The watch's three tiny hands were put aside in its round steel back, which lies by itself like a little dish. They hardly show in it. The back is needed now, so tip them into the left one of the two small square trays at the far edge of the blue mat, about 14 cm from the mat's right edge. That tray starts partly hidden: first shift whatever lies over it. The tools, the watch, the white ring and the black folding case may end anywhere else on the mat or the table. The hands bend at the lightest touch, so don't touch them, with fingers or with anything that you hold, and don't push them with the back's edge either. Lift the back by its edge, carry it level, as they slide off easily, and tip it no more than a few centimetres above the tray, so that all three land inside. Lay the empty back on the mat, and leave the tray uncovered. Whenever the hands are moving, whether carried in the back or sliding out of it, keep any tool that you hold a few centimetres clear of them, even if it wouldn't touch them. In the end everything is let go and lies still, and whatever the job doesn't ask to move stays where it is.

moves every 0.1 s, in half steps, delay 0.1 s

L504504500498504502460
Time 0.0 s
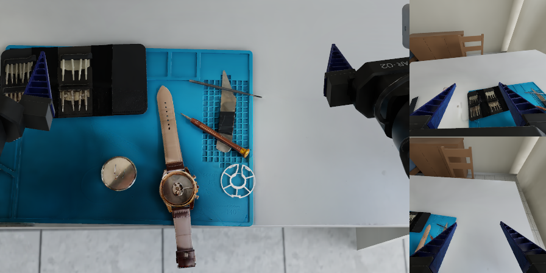C575 R553670323488558580599500515104e563666219 L443673321514530595599499486103e430664192

L508506501496506506460
L518512501489514513460
L528516502485520517460e431488539
L534514505485524519460e426486551
L536518503484526521460
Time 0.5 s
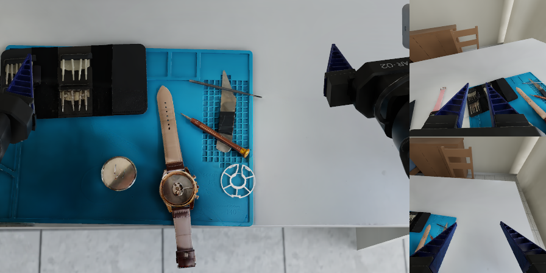C575 R553670323488558580599500515104e563666219 L448677321522542588596508472026e420663199

L534520503482524521474
L534522503482524523492
L534520505482526521500
L534522503480526521500
L532520504482524521500
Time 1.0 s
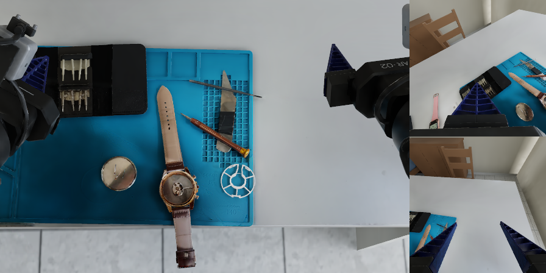C575 R553670323488558580599500515104e563666219 L457684321531562573584519449000e411659215

L534520505482524521500
L532522502482524521500
L532520504482524521500
L532522502482524521500
L532520504482526521500
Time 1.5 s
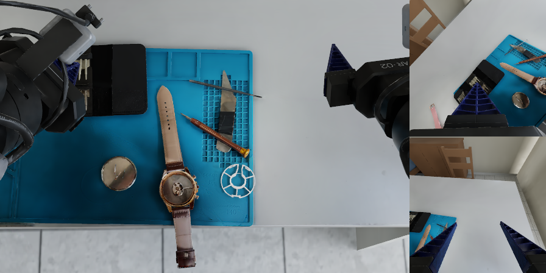C575 R553670323488558580599500515104e563666219 L466689322532578554566523428000e411654235

L530522502480526523500
L530520504482524523500
L534520503482524521500
L534522503480524521500
L532522502480524521500
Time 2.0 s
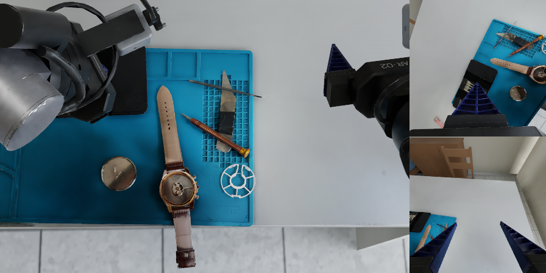C575 R553670323488558580599500515104e563666219 L474695322525591532543520412000e419647252

L532522502480524521500
L530522502480524521500
L530520502482522521500e552454556
L518512501489512513500e527464536
L512510503491512511500
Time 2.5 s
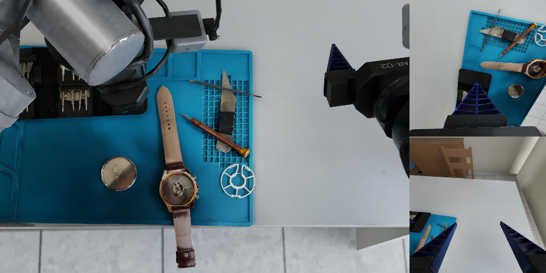C575 R553670323488558580599500515104e563666219 L481700322513598514522511403000e431639265

L516514499489514513500
L520512502489514511500
L512508501493508508500
L508506501495506508500
L510508501493508508500e527472518
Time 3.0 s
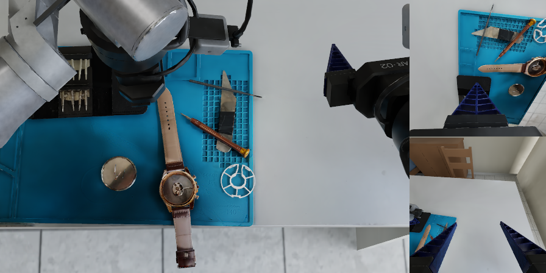C575 R553670323488558580599500515104e563666219 L484703322506600506511505401000e441634270

L512508501493508508500e531466518
L506506504493510510500
L508506501493508508500
L504502500
L502502500
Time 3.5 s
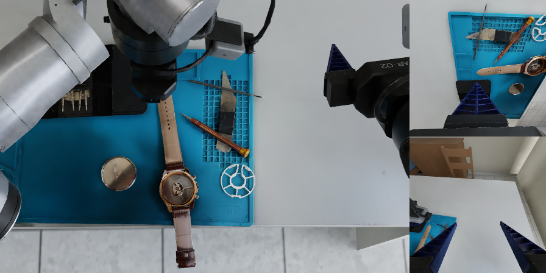C575 R553670323488558580599500515104e563666219 L486704322500600500505500400000e447629273

hold
hold
hold
hold
L502506500
L500512500
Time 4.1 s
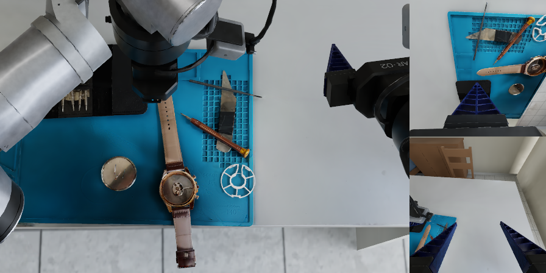C575 R553670323488558580599500515104e563666219 L487705322500600500505500400000e448629273

L498510500
L498512500
L500516498
L498516498
L498516498e498494504
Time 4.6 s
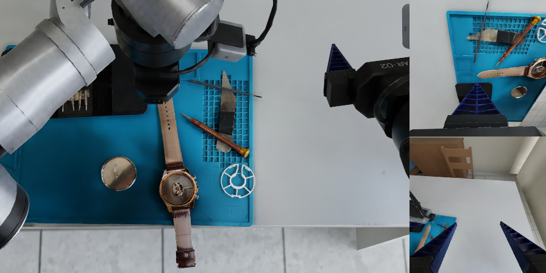C575 R553670323488558580599500515104e563666219 L487708322500600500504500400000e449629273

L498516498e498494504
L492512505
L496508502
L500506500
L500506500
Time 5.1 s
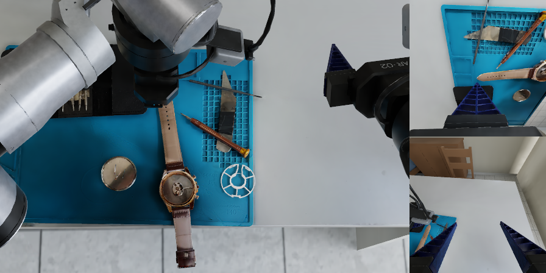C575 R553670323488558580599500515104e563666219 L487711322500600500505500400000e450629273

L498506500
L498508500
L498508498
L498508498
L500508498
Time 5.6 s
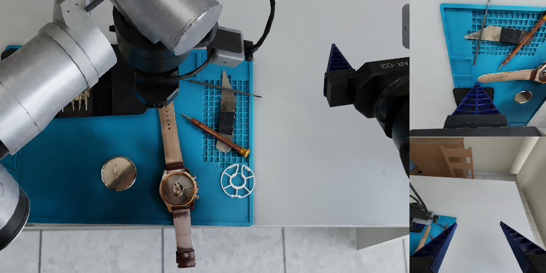C575 R553670323488558580599500515104e563666219 L487712323500600500504500400000e450629273

L500500500
hold
L500498500
hold
L500500498
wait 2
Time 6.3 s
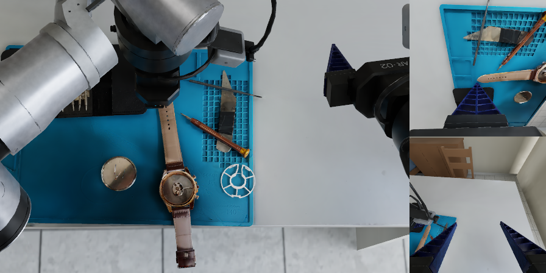C575 R553670323488558580599500515104e563666219 L487711322500600500504500400000e450629273

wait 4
L492500499
L486500501
L480500500
L480500498
L488500499
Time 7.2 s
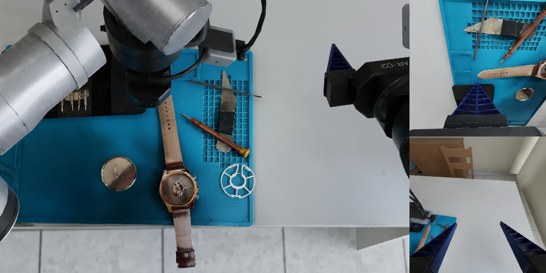C575 R553670323488558580599500515104e563666219 L484711323500600500505500400000e447629273

L488500499
L486500499
L482500499
L484500499
L484502499
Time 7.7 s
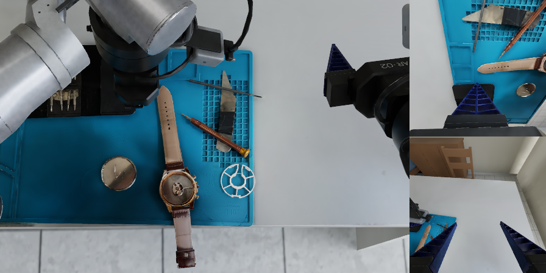C575 R553670323488558580599500515104e563666219 L480711322500600500505500400000e443630273

L486502499
L490500499
L496500500
hold
hold
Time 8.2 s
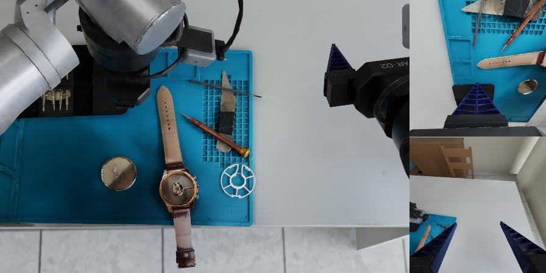C575 R553670323488558580599500515104e563666219 L478711322500600500505500400000e441630272

hold
L502490498
L506478496
L509462491502494498500
L513454485502488498500
L506472472502478496540
L501492464504468494540
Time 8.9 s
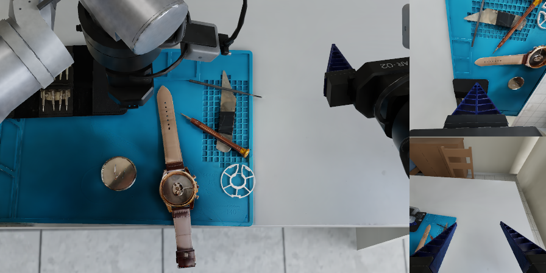C575 R553670323488558580599500515104e563666219 L479704319501600500513500401005e437629272

L495500460502466494540
L499498460503468492527e453508484
L497498462504466494514e453504486
L495498460504466496505
L497498458502468494500
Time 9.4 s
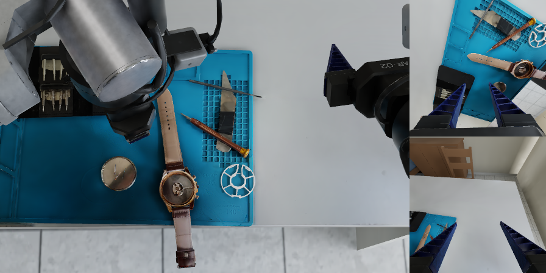C575 R553670323488558580599500515104e563666219 L478703309505600505545502411057e426633268

L495498460502468494500
L497498460504466494500
L497498460504466494500e463500483
L497498462502468494500e465494487
L496498470502474496500
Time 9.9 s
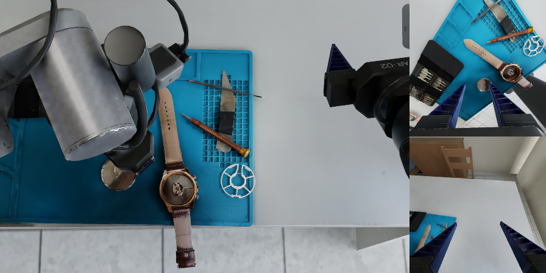C575 R553670323488558580599500515104e563666219 L476703298508599510574501433057e418636262

L498500476502480496500
L499506482502488498500
L499510486502494498500e488490499
L501510488500496498500e488486503
L499508492502496500500
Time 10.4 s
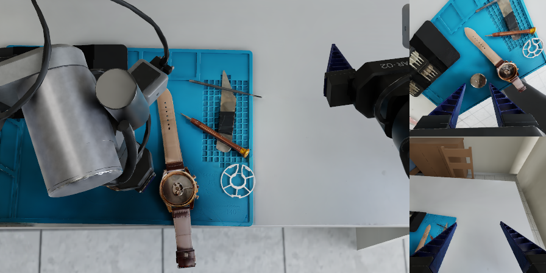C575 R553670323488558580599500515104e563666219 L476705293508599512582500442057e414637260

L503508490
L501510488500496500500
L501506492
L500502496e494490504
Le496488506
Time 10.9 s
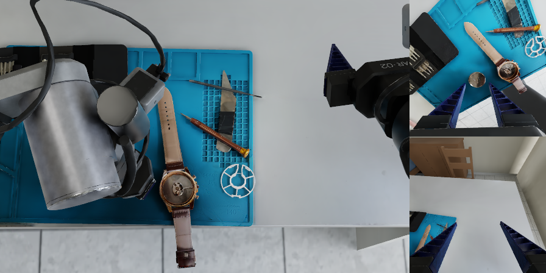C575 R553670323488558580599500515104e563666219 L476706291508599512583500445057e413637259

hold
hold
hold
L502504502
L500508502
L498514502
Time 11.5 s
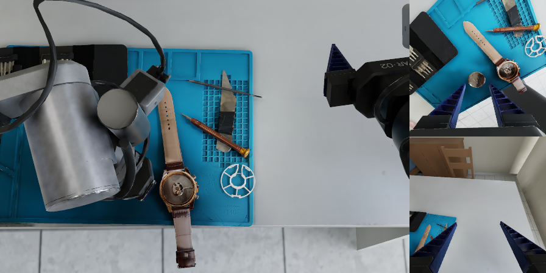C575 R553670323488558580599500515104e563666219 L476707292508599513583500445057e412636260

L498516502
L498518500
L498518498
L498514498
L500510498
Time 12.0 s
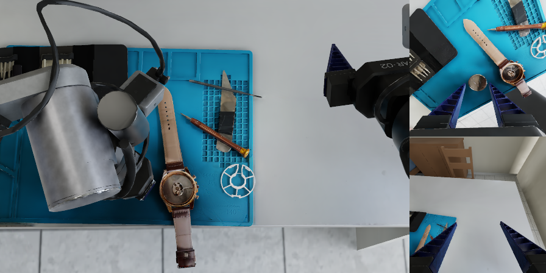C575 R553670323488558580599500515104e563666219 L476710292508599513583500445057e413637259

L500508498
L500508498
L500508498
L500508498
L500510498
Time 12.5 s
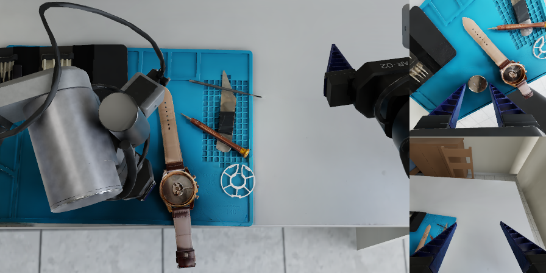C575 R553670323488558580599500515104e563666219 L476711292508599513583500445057e413637259

L500510500
L500500500
hold
hold
hold
L500504500
L500504500
L500504500
L500504500
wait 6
L500504500500500500495
L500504500500500500495
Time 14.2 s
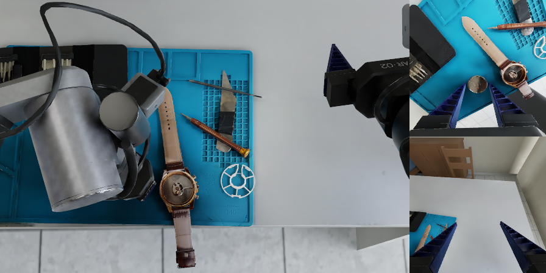C575 R553670323488558580599500515104e563666219 L476711292508599513583500445056e413637259

L500504500500500500490
L498504502502500500490
L496504502502500500490
L496504500500500500490
L496504500500500502495
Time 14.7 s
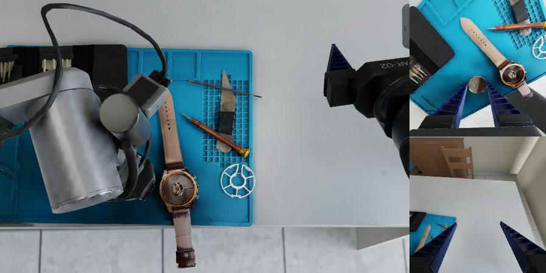C575 R553670323488558580599500515104e563666219 L476711292509599513583500444048e413637259

L496504500500500502495
L496504502500500502495
L496504502500500500505
L496504500
L496504500
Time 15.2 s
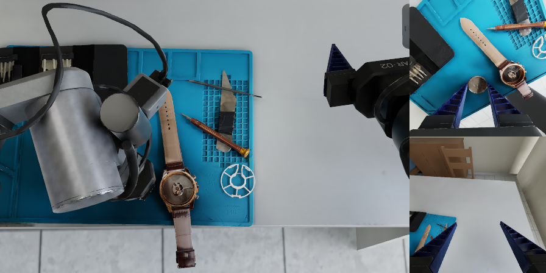C575 R553670323488558580599500515104e563666219 L476711292509599513583500444048e413637259

L496504500
L496504500
L496504500
L496504500
L496496500
L496488500
L499472508500496500500
L503462516
L511468543502488500500
L515480561502480500500
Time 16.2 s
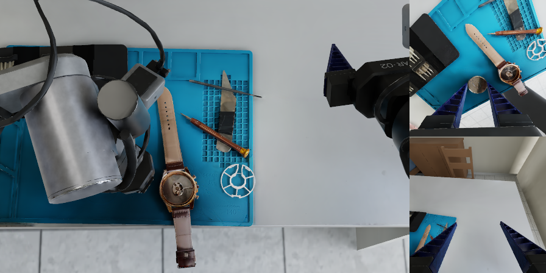C575 R553670323488558580599500515104e563666219 L476706294508599513585500447048e414635261

L513490545500486500500
L511498545500486500500
L514500559500482500500
L514498557502482500500e534484525
L514498557502482500500
